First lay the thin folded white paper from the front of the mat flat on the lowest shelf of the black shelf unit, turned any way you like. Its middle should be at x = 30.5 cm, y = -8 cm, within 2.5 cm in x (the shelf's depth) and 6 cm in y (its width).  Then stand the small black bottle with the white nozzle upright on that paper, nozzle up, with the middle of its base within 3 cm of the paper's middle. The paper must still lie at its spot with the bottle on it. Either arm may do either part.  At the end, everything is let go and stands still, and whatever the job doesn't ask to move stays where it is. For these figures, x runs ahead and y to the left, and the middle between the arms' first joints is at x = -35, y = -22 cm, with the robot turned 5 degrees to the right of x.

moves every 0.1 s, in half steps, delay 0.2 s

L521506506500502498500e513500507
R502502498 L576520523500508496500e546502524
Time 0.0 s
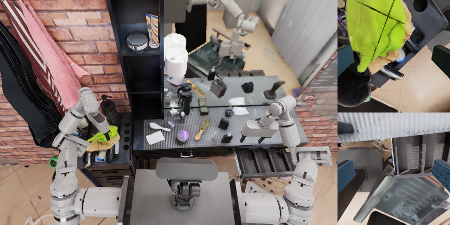C556 R621764380500600500600500497094e656723340 L411754386500600491571493429094e377718357

R502502498 L642534539500516496500e590498542
L691542545504524498500e625490549
L715542540510530501500e647480545
L716536534516532504500e654470534
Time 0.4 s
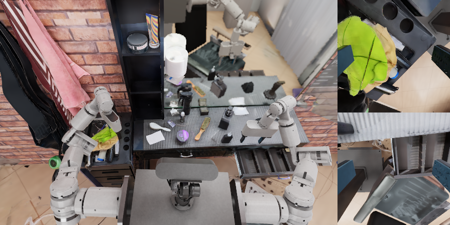C556 R621764380500600500600500496094e656723340 L437761392501600491562492422094e394716363

L695524526523530506500e644466519
L654512518522524504500e615470505
L593506511514516503500e570480500
L537502505506506501500e528492499
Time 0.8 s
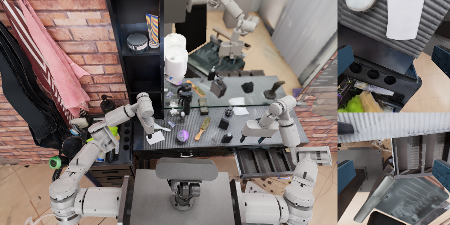C556 R621764380500600500600500496094e656723340 L477767398496600505544506410094e419711369

L508500501
hold
hold
hold
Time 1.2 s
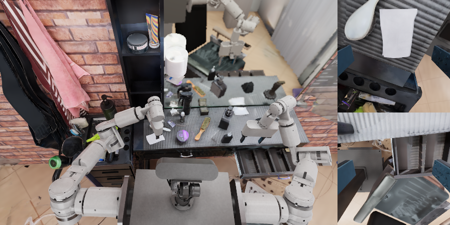C556 R621764380500600500600500496094e656723340 L481767398495600507541508409094e426709368

L501512506502500498460
L499522508502500500460
L497526508502500500460e513538487
L499526508502500500460e516546482
L499528506500500500461
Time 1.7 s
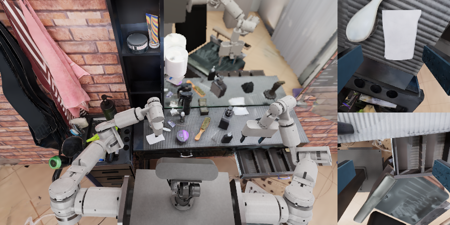C556 R621764380500600500600500496094e656723340 L481770400495599509541510410058e426711368

L499526508500500500475
L499526510502500500488
L497526510e513532485
L497528508502500502500e514536483
